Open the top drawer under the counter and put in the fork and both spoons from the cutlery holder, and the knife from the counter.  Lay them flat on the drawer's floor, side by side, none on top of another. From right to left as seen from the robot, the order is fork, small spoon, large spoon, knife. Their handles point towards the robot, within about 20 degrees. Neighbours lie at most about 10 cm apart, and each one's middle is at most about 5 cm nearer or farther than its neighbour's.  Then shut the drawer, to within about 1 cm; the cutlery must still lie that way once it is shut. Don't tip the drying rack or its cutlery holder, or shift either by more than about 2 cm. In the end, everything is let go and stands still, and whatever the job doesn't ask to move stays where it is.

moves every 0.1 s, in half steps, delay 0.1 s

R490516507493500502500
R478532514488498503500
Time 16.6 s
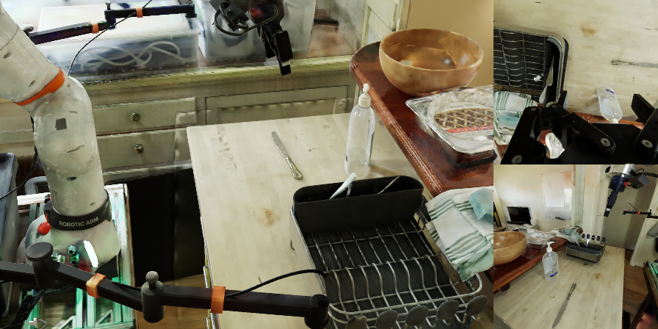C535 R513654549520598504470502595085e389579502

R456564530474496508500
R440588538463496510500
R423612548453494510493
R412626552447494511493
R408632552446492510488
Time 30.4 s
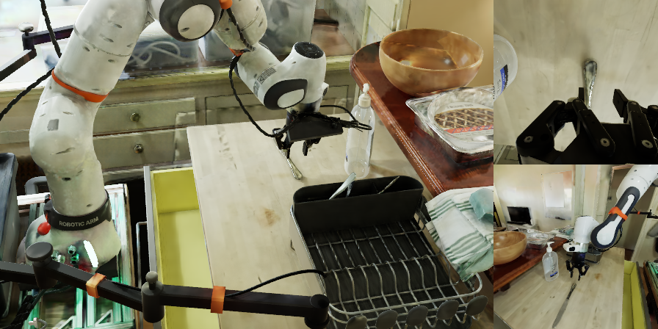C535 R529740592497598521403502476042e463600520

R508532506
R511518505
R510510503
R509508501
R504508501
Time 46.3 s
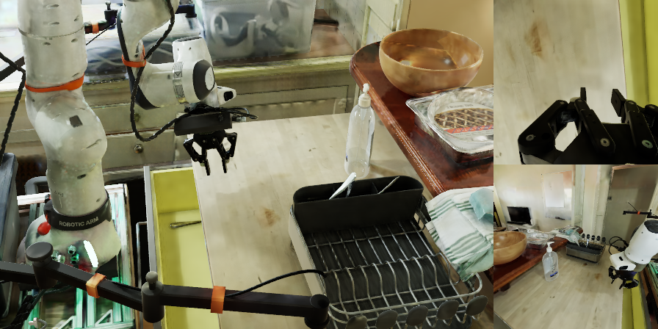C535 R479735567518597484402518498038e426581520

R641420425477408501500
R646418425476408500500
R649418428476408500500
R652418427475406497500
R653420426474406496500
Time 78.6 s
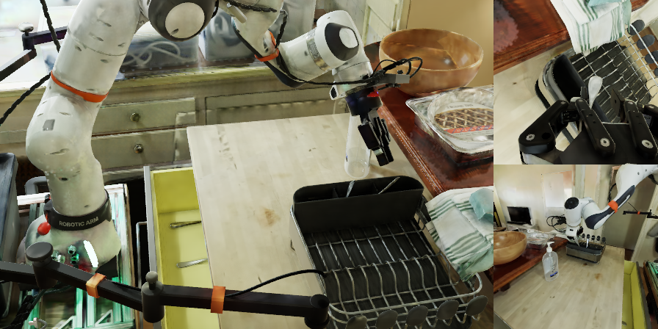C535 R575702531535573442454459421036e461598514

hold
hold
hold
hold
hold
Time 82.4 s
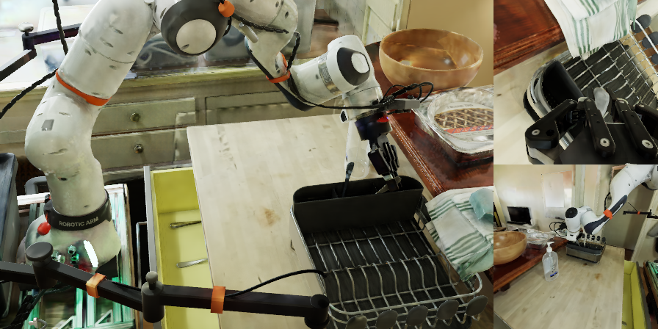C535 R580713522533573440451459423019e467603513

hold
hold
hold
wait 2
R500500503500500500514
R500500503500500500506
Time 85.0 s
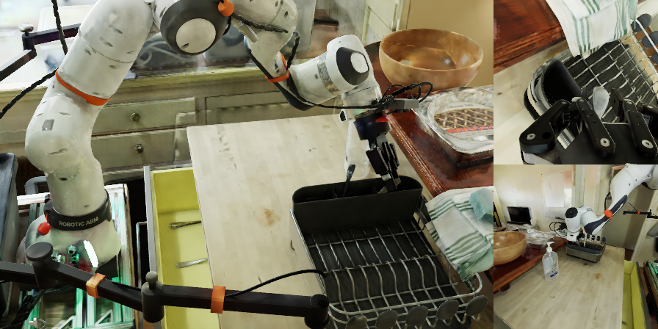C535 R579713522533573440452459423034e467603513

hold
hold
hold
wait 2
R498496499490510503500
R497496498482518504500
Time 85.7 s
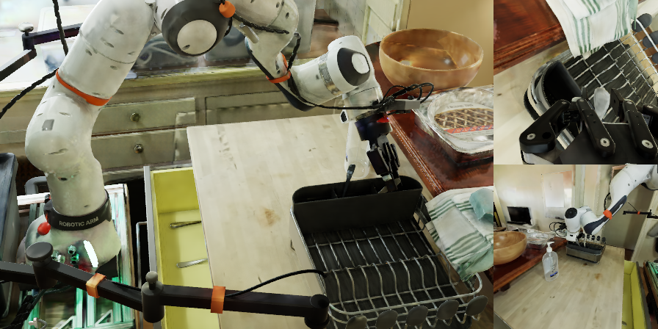C535 R579713522533573439451458424034e468604514

R499496502475528507500
R501500506472532504500
R506504505471534506500
R510506500469536505500
R512506497471536506500
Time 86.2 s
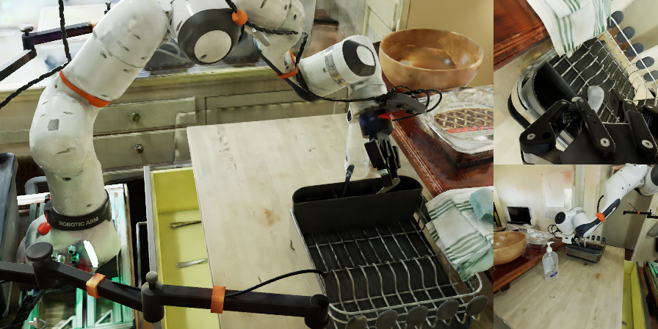C535 R577711521519562424442444441034e473612520

R514506495472536504500
R515508496480524503500
R516508499489514502500
R516504499497506500500
R512496497
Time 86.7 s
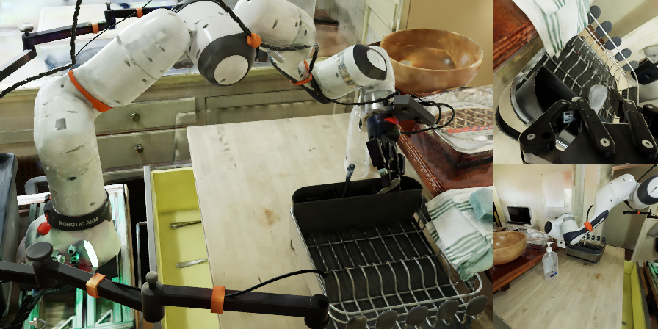C535 R577712521504550414435436460034e479627529

R511494495
R508496496
R507496498
R504500498
hold
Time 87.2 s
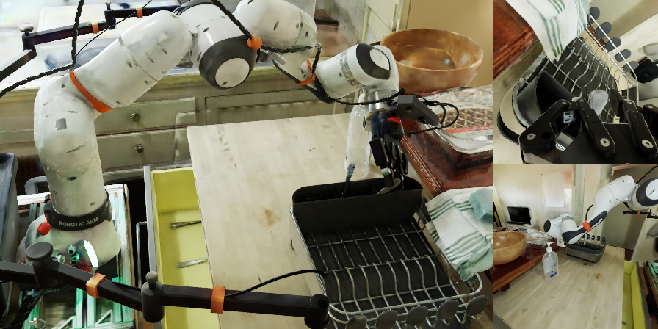C535 R578712521503551414434436460034e479629530

hold
hold
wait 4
R498498499494506501495
R498496499490512500495
R498498499490512500495
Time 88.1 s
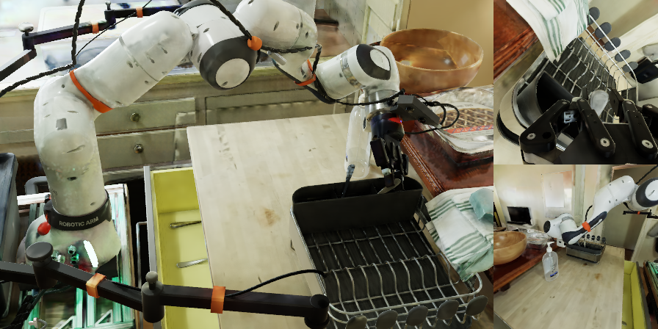C535 R578711521502549413434435461031e479630530

R500502503493508500500
R500504503496504499500
hold
R500498497499502502472
R500496497499502502472
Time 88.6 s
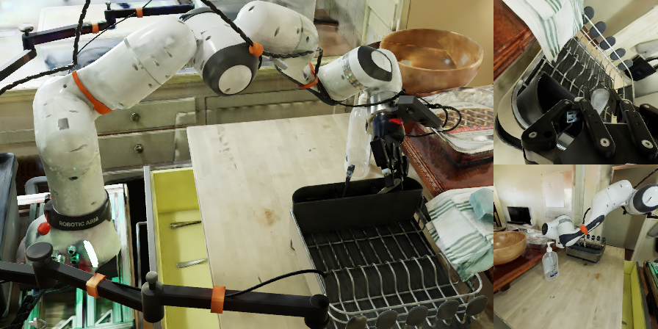C535 R578712521500547411433434466027e480634532

R500498497499502502474
R498500499499502502477
R500500500500500500477
R500500500500500500477
hold
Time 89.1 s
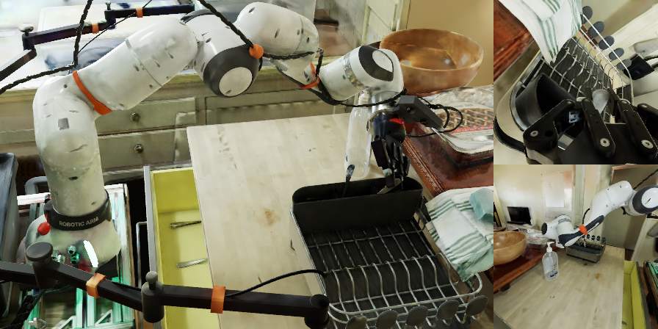C535 R578712521498546411433434467023e480635533

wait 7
R503488500501498498490
R504476501503496500490
R509468501508490499490
R512460504513484499490
R512462504517478497490
R506468502520474497490
R497472500522474494490
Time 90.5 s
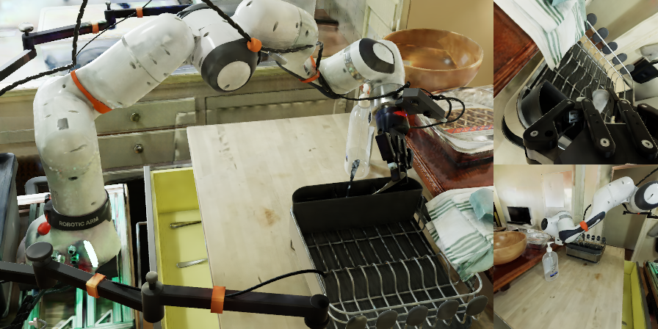C535 R582708522504550414434436460023e479630531

R488472499520472490490
R481472499518474486490
R474472498516474482490
R467472498514476481490
R464474499515476479490
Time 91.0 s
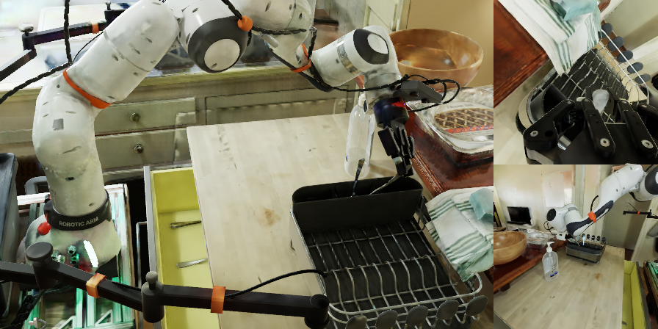C535 R584704523518559422437446444023e474616524

R461474496514476478490
R458474497514476478490
R455474497513476475490
R452474497513478475490
R450472498512478474490
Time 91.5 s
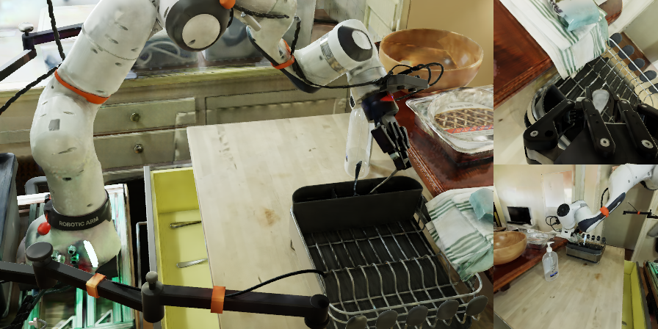C535 R583700524535562430439458433023e466604519

R447472498510478473490
R444472499510480473490
R441474499510482473490
R440474498510482473490
R441476496509484474490
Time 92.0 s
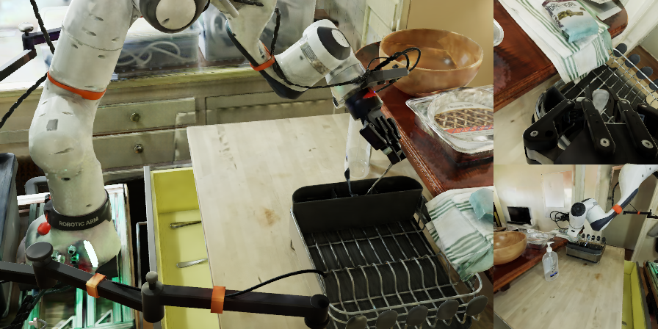C535 R579695525552558437441471425023e457595515

R449484495507488480490
R456490495505492489490
R466496495505494494490
R472500497505494496490
R477500498505494496490
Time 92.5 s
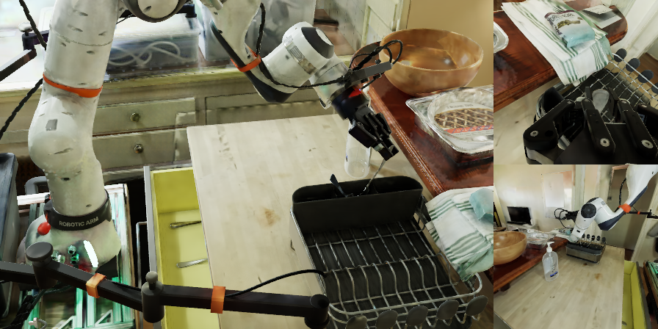C535 R575692525559554440442477422023e451590514

R478502496505494496490
R479502495
R481502496
R487500498
R494500501
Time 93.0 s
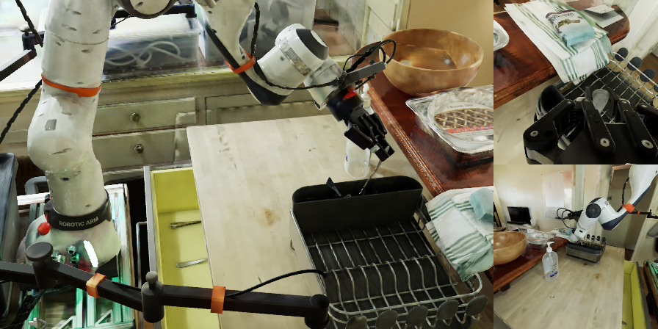C535 R572692524561554443444480420023e448588513

hold
R505502504
R505502504
R505502504
R505502504
R506502502
R506502502
R506502502
R506502502
R506502502
R506502502
R506502502
R504502501
hold
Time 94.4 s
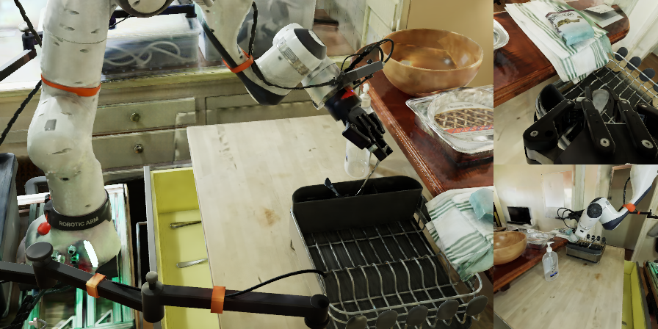C535 R572692524562554443444480420023e448588513

hold
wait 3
R497474500
R498448499
R498518499
R492596497
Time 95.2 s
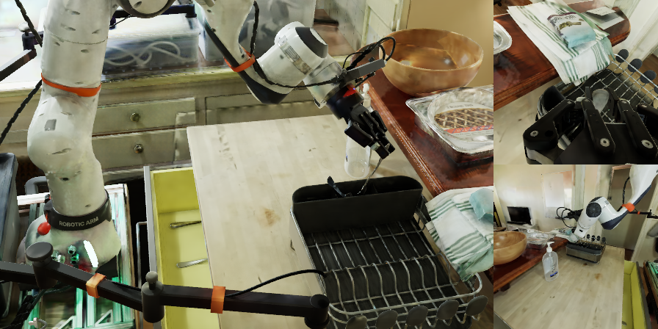C535 R574691525562554443444480420023e448588513

R488520493
R488418493
R494468495
R492558494
R483512493
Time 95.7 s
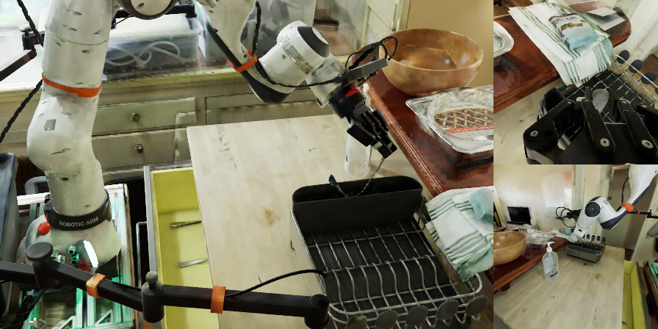C535 R575690525563554443444480419023e449589513

R481430491
R489480492
R488564493
R481512491
R480428490
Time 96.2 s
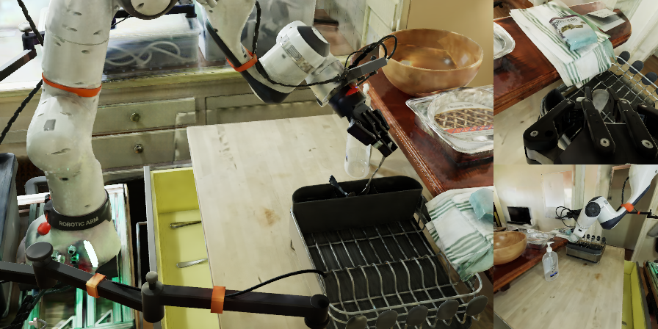C535 R574693525562554443444480419023e449589513

R489480492
R489564492
R481534491
R480472490e469484505
R487456491e465480507
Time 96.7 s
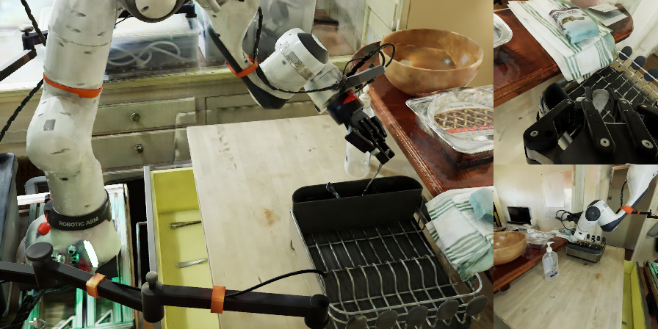C535 R574696525562554443444480419023e450590513

R490468493
R485490497
R484510495
R482510494
R485508494
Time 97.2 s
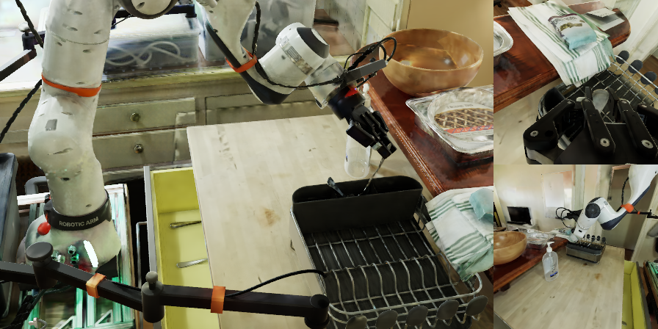C535 R574691525562553443444479420023e449589514

R485506494
R484506495
R485506497
R487502498
R491496499
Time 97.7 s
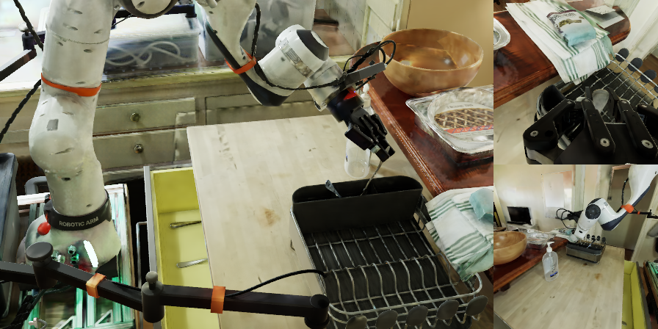C535 R573693525562554443444479420023e449589514

R494492498
R496492499
R496494499
hold
hold
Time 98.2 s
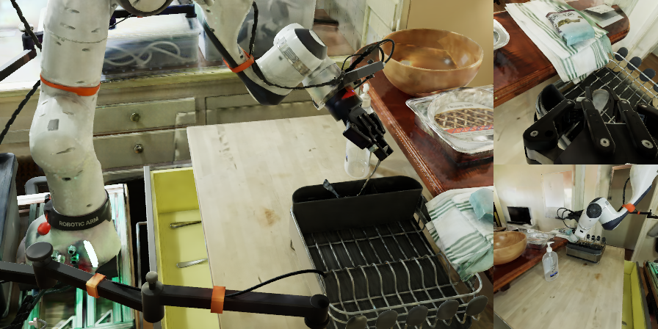C535 R572692524562554443444480420023e447588514

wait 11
R503476500
R503450500
R503518500
R504594501
R502518501
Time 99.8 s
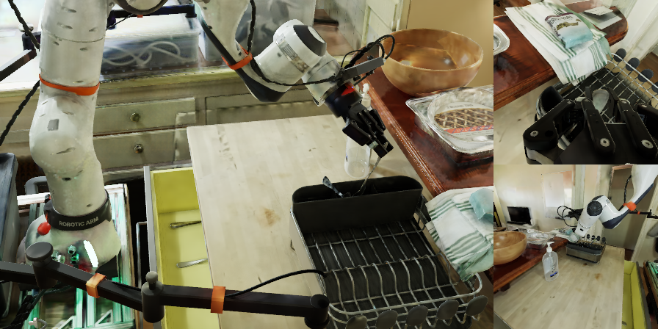C535 R572691524561554443443481420023e446587514

R504418501
R509470501
R509560501
R500512500
R498430499
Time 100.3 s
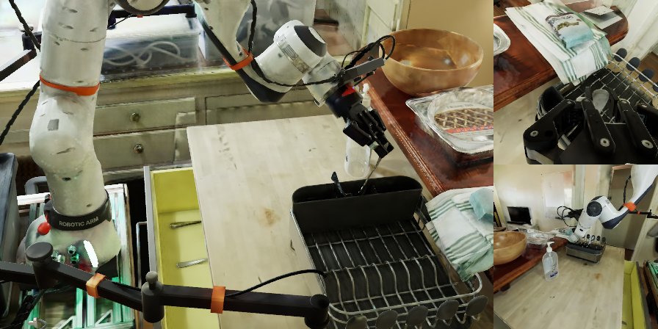C535 R572695524561555443443480420023e447588514

R506480499
R507564500
R501512498
R498428499
R506482499
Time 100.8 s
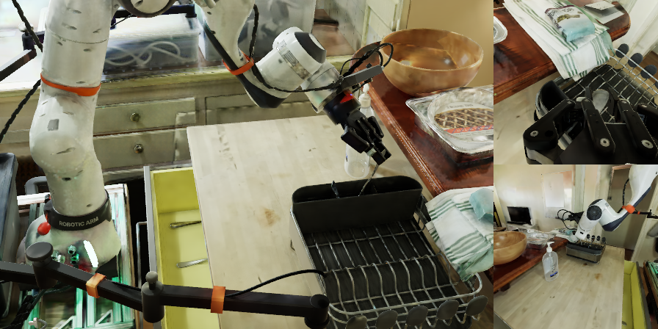C535 R572695524561555443443480420023e448588514

R506566499
R500534497
R498472499
R506456499
R508468499
